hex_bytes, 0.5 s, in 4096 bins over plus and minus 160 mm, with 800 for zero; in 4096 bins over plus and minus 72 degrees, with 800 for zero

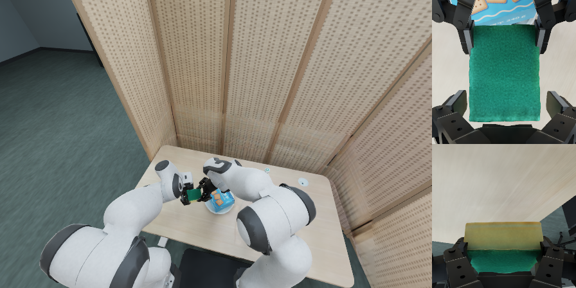R -86 953 491, -67 73 -14, 20 0 -98, 59. L -144 945 477, 26 96 4, 19 -1 -98, 85. Camera 1129, 1 72 69, 100 -2 0

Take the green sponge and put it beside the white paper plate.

8117FB86D7BB83079FC5248A6DC4357FD78C7F6000
